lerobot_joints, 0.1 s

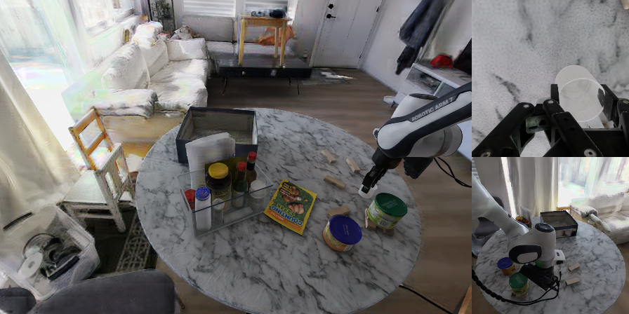R joints -27 28 -3 -120 6 149 -35, 497 -297 38, 0 1 -100, 0 100 1, 46. Camera 370 452 604, 59 -51 -63, -62 -78 6
{"j1.pos": -27.3, "j2.pos": 28.5, "j3.pos": -3.1, "j4.pos": -120.3, "j5.pos": 6.1, "j6.pos": 149.4, "j7.pos": -35.5, "grip.pos": 53}

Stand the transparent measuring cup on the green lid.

{"j1.pos": -27.2, "j2.pos": 26.9, "j3.pos": -3.3, "j4.pos": -120.8, "j5.pos": 5.9, "j6.pos": 148.2, "j7.pos": -35.4, "grip.pos": 7}
